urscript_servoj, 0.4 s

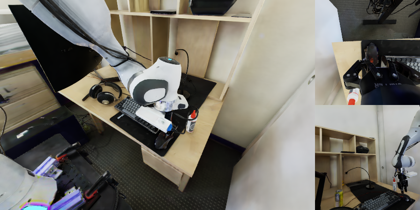R joints -23 19 -2 -131 0 145 -24, 463 -217 70, -8 3 -100, 4 100 2, 53. Camera 161 -418 555, 62 45 -65, 58 -81 -1
servoj([-0.3933, 0.3328, -0.0423, -2.2789, 0.0039, 2.5387, -0.4229])
rq_move(101)

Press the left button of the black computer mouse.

servoj([-0.3172, 0.4799, -0.0657, -1.9747, -0.0828, 2.1905, -0.3132])
rq_move(235)
